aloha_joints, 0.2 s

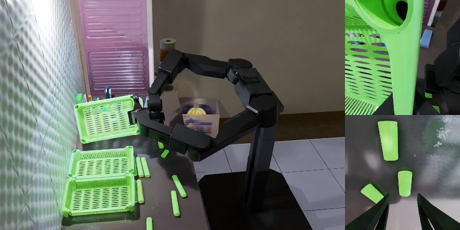R joints -96 16 111 -74 -89 34 69, 603 -41 51, 1 0 -100, 100 3 1, 42. L joints 80 -23 -67 55 86 -50 -46, 698 17 200, 14 -86 -48, -98 -17 3, 12. Torso joints 120. Base. Camera 723 1525 1223, -11 -82 -56, -99 14 0
[1.392, -0.401, -1.171, 0.964, 1.493, -0.872, -0.806, 0.12, -1.678, 0.274, 1.945, -1.285, -1.547, 0.599, 1.200, 0.42, 0.120, 0.000, 0.000, 0.000]

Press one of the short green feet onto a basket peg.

[1.392, -0.402, -1.171, 0.964, 1.493, -0.872, -0.805, 0.00, -1.635, 0.246, 1.953, -1.255, -1.511, 0.619, 1.170, 0.41, 0.120, 0.000, 0.000, 0.000]
